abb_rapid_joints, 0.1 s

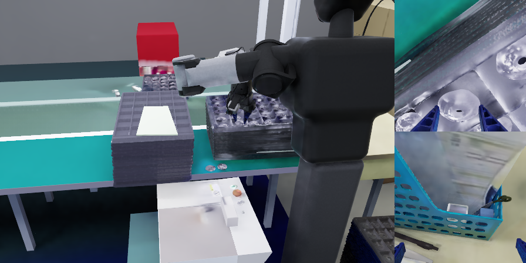R joints 1 -49 -14 -126 -50 61 -86, 444 -334 235, 79 19 -58, 26 -97 4, 103. L joints -39 72 -37 -135 69 88 -120, 289 215 172, 9 -3 -100, 61 79 4, 39. Camera -939 559 813, 87 -11 -48, -13 -99 0
T_ROB_R: MoveAbsJ [0.7,-49.1,-13.6,-126.1,-50.1,60.7,-86.1], vmax, fine, tool0;
T_ROB_R: g_MoveTo 103.4;
T_ROB_L: MoveAbsJ [-39.3,71.9,-36.8,-135.0,68.8,87.7,-119.7], vmax, fine, tool0;
T_ROB_L: g_MoveTo 39.4;

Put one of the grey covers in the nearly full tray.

T_ROB_L: MoveAbsJ [-39.0,71.5,-37.3,-134.6,68.1,87.4,-119.3], vmax, fine, tool0;
T_ROB_L: g_MoveTo 24.8;
